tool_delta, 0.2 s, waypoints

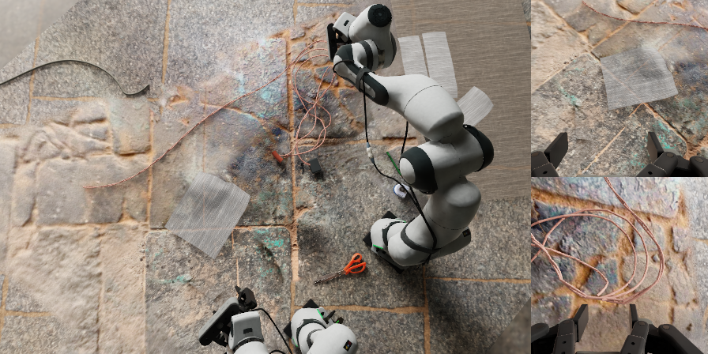R 296 1129 644, -9 97 22, -14 -23 96, 50. L -109 926 -235, -34 87 35, 69 -2 73, 89. Camera 1329, 0 99 13, 100 0 0

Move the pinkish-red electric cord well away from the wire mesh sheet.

R500503499500500500499 L500500500
